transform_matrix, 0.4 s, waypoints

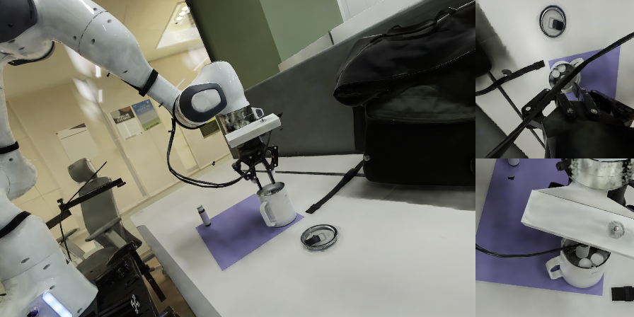R 550 -148 119, 1 -1 -100, -91 42 -2, 36. Camera 189 -700 352, 48 85 -20, 76 -52 -39
matrix: -0.417 -0.909 0.013 0.550 -0.909 0.416 -0.015 -0.148 0.008 -0.018 -1.000 0.119; gripper: 0.036

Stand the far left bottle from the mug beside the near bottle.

matrix: -0.040 -0.999 -0.002 0.549 -0.999 0.040 0.001 -0.148 -0.001 0.002 -1.000 0.123
